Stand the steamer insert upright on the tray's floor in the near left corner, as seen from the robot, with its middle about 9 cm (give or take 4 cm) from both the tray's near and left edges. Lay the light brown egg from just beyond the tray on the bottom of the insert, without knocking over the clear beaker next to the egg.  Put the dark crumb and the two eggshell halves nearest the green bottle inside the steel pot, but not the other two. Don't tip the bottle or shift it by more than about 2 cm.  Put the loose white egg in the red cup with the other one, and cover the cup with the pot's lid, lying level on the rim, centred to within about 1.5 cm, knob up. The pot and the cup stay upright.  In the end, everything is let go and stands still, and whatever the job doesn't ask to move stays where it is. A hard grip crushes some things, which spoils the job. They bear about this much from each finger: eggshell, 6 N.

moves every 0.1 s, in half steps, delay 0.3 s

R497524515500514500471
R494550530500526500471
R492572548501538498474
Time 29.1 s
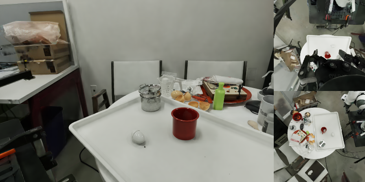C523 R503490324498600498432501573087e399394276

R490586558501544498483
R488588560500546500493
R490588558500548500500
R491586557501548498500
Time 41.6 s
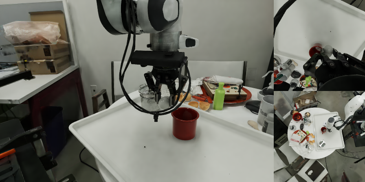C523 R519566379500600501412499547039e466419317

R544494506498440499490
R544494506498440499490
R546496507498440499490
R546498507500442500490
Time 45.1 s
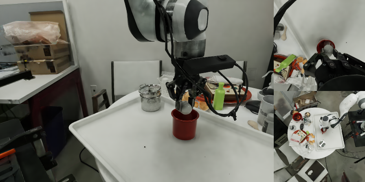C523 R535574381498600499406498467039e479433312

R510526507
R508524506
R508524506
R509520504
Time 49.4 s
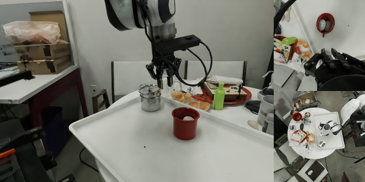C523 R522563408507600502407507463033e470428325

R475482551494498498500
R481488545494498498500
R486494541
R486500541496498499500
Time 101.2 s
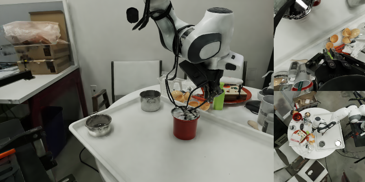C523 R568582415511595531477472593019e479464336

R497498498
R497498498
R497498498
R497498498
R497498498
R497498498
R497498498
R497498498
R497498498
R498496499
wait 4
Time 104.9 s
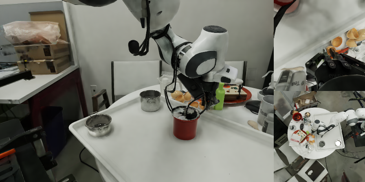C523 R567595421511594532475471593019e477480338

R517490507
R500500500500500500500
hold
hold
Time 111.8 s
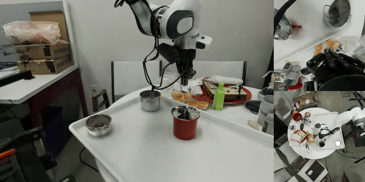C523 R545570431505598520473482595009e467450345

R407468495481504504500
R407472498482504502500
R409474499482506502500
R411486500483506500500
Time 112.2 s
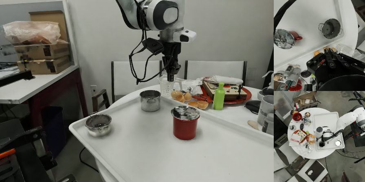C523 R530566432502599512473489596009e461442348

R412498501484506502500
R441524498488506499500
R467546495492506497500
R494562491495506497500
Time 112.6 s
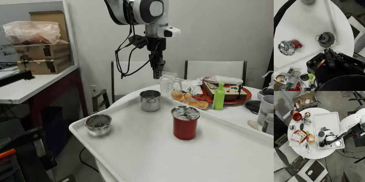C523 R515564434499600504472496596009e455438350

R511574495499506494500
R518582502500506493500
R518582510502506494500
R519562515502506494500
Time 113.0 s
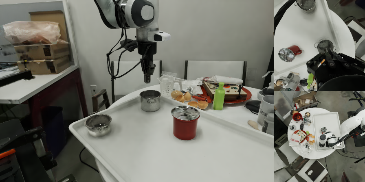C523 R507568433496600499472500596009e452438352

R521554522503506492500
R523546523504506493500
R523544523504504493500
R521542522504504493500
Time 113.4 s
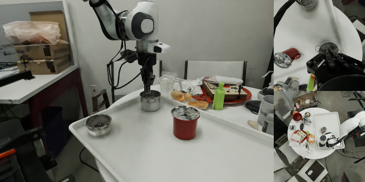C523 R506579431496600498472501596009e453443354

R521538522504504493500
R521536522504506493500
R520532521503506495500
R521532519503506495500
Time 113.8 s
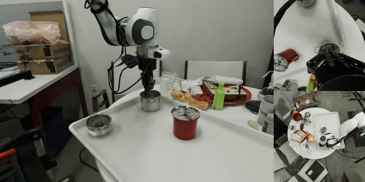C523 R507583431497600498472501596009e454447355

R521532519503506495500
R521526519503506495500
R520520521504506493500
R520514521504506493500
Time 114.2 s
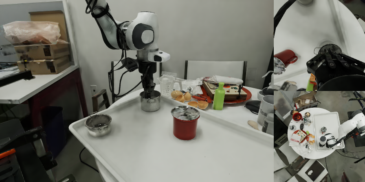C523 R507587431497600498472501596009e454449356

R518512520504506493500
R516510518503506495500
R516512518503504495500
R514512515503504495500
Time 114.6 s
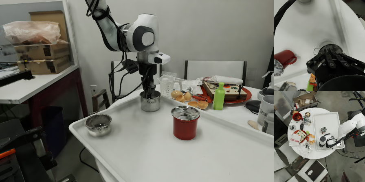C523 R507588431497600498472501596009e455451356

R512510511
R505506506
hold
hold
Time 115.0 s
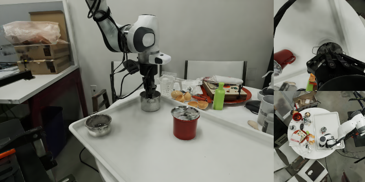C523 R508589433498600500474500597009e455452357

R498496499
R499496497
R498498496
R498498496
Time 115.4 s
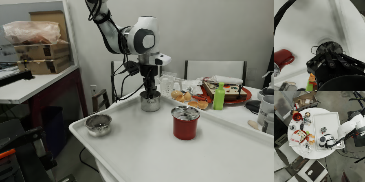C523 R509590434500600500475500597009e455453357

R498498496
R497498498
R497498498
R497498498
R497498498
R497498498
R497498498
R497498498
R497498498
R497498498
R497498498
R497470498
R497444498
R501420496
R500404493
R522416481502494501510
R545434473507488500510
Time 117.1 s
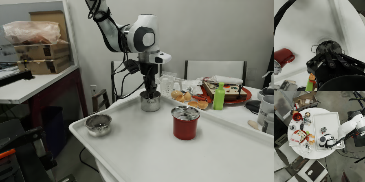C523 R510587434500600501475499597009e454451357

R565462465510482500508
R577482461514480500500
R582496469517478500500
R580502475520478499500
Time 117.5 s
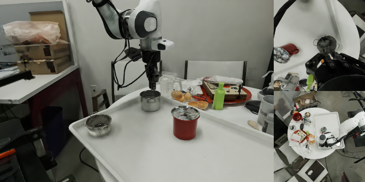C523 R513576435501600503473498596020e454444354

R580504482523476499500
R578508488523476499500
R582514490523476499500
R585518492524478497500
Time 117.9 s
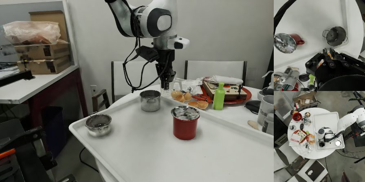C523 R527573427501600509464492593020e461443348

R590524499524478497500
R594528501524478497500
R573524511519484496500
R569526513518486495500
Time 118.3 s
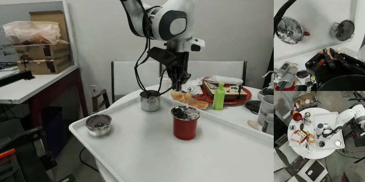C523 R538573422500598518454485587020e468444342

R564526517518486495500
R563526518517486497500
R554522517514490497500
R549526514511492498500
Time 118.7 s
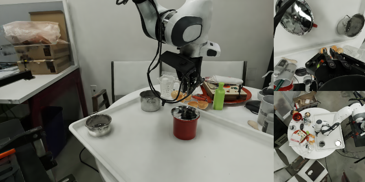C523 R547575419499597524447479582020e474449337

R541526514511494498500
R536526515510494500500
R533524515510494500500
R533524512507496500500
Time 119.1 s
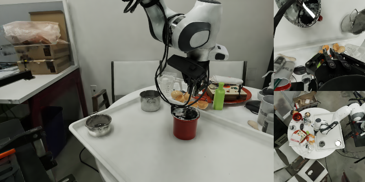C523 R553578419500596528443476579020e477454335

R531522511507496500500
R531522511507496500500
R528520509507496500500
R523516509506496502500
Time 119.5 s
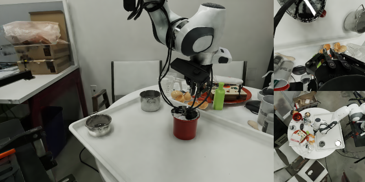C523 R555580420500595531441475577020e479458334

R520512506506498502500
R517510507
R514508507
R513508506
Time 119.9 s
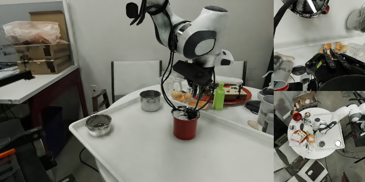C523 R557582420500595532440475576020e479461334

R513508506
R514506505
R511504502
R508502503
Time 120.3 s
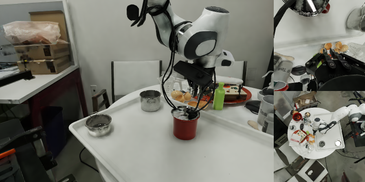C523 R558582420499595532440474576020e480463334

hold
R498498503
R496498502
R496498499
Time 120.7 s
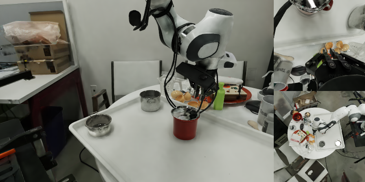C523 R559583421499594534440472575020e480465333

hold
hold
hold
hold
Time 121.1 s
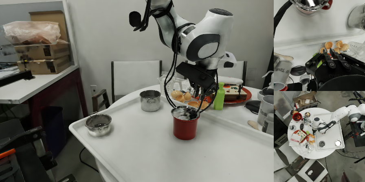C523 R559583421499594534440472575020e480465334

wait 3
R498498496
R499498494
R501498496
R501498496
R501498496
R501512503
R502526508
R501538513
R502550516
R505552518
R511550520
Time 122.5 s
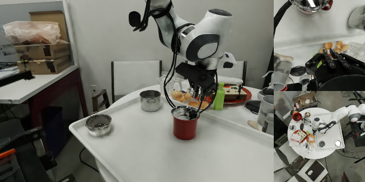C523 R559583421499594534440472575020e480465334

R514538519
R516534518
R516530518
R516526516
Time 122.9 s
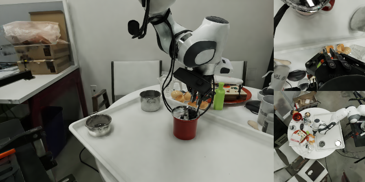C523 R557589422498594533439473575020e480469335

R514528515
R513528513
R511528512
R509528511
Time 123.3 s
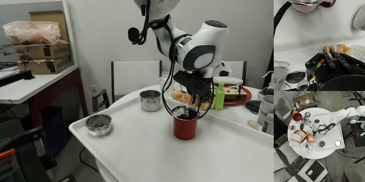C523 R557592423498594533439473575020e479473336

R509526511
R510522510
R512518508
R512516508
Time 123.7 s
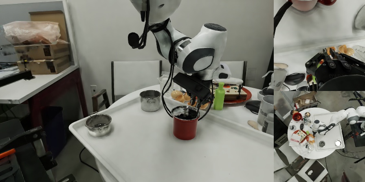C523 R557594423498594533439473575020e479475336

R510514507
R512510508
R514504507
R513498506
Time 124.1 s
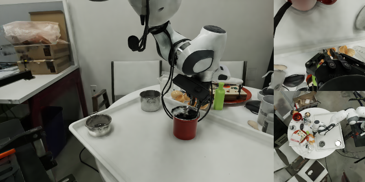C523 R557595424498594533439472575020e479477336

R512494503
R508492503
R504492501
R500494500
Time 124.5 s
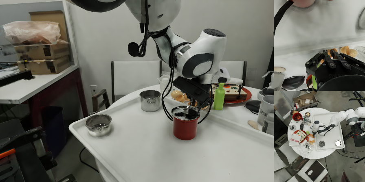C523 R557597424498594534440472575020e478480337

hold
R497498498
R498498496
R498498496
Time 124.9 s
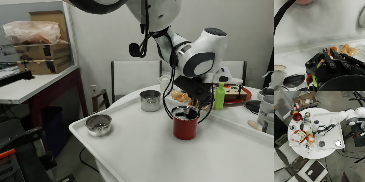C523 R558597425499594534440472575020e478481337

R498498496
R498498496
R498498496
R498498496
R498498496
R498498496
R498498496
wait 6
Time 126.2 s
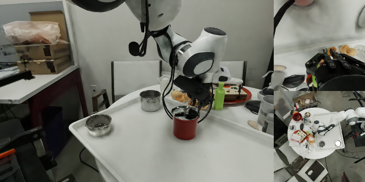C523 R558596424499594534440472575020e478480337

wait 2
R502500504500500500490
R502500504500500500490
R502500504500500500492
hold
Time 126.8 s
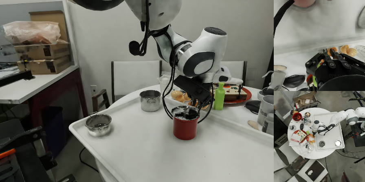C523 R558596424499594533440472575020e478479337

hold
hold
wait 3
R499504502
R497504508
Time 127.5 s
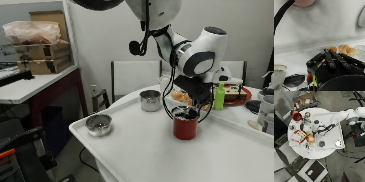C523 R558596424499594534440473575009e478479337

R495506514
R495498518
R495492521
R497476515
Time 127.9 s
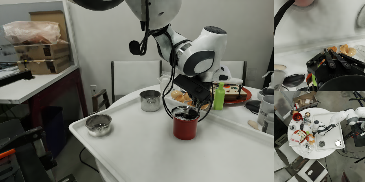C523 R558596425498594533440472575009e478480337

R499462509
R499446502
R498432496
R484420492494498501500
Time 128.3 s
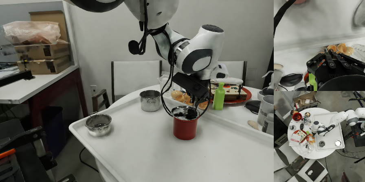C523 R557594428499594534440472575009e477479338

R467416488492498502500
R442420485486498503500
R422426483482498502500
R405436484477498501500
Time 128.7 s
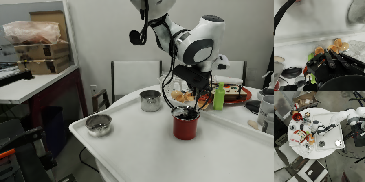C523 R559586431500594535440472575009e477474339

R397442481477498501500
R394446479476498500500
R396448475476498500500
R397450474476498500500
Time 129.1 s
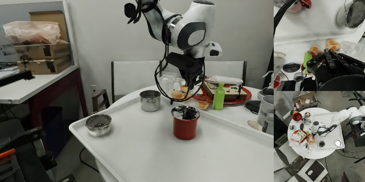C523 R551576433500596529439477576009e474461341

R397452474477500501500
R396456475477500501500
R398458476477500501500
R396464478478498500500
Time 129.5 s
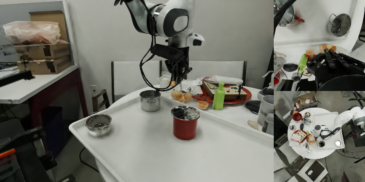C523 R539570435500598520438484577009e469451344

R397468481478498500500
R400484480481498499500
R403500483483498500500
R431526480488500499500
